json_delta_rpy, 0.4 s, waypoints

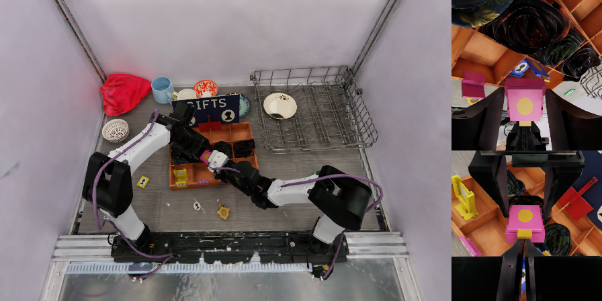R 266 48 136, 67 71 -22, 74 -59 34, 0. L 306 93 123, 20 -28 -94, 74 -59 33, 47. Camera -167 -5 978, 50 1 -87, -1 -100 -2

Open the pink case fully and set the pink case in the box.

{"right": {"position": {"x": 0.1, "y": 12.4, "z": 21.4}, "rotation": {"roll": -0.4, "pitch": 0.2, "yaw": 0.0}}, "left": {"position": {"x": -0.5, "y": 0.9, "z": -0.5}, "rotation": {"roll": 0.1, "pitch": 0.1, "yaw": -0.1}, "grip": 0.01}}
